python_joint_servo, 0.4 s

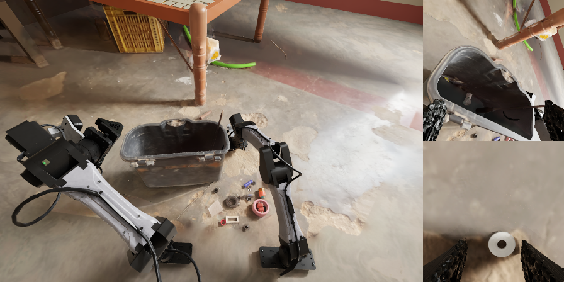R joints 19 143 119 -49 0 -1, 520 -49 15, 28 10 -96, 33 -94 0, 53. L joints 58 74 106 -84 52 -10, 236 361 427, 87 -9 -49, 34 -62 71, 94. Camera -101 56 850, 62 2 -78, 4 -100 1
right.servo_j([0.328, 2.492, 2.079, -0.853, -0.003, -0.010])
right.gripper.move(0.053)
left.servo_j([1.018, 1.299, 1.859, -1.457, 0.912, -0.166])
left.gripper.move(0.094)

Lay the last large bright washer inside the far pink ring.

right.servo_j([0.325, 2.467, 2.074, -0.840, -0.004, -0.003])
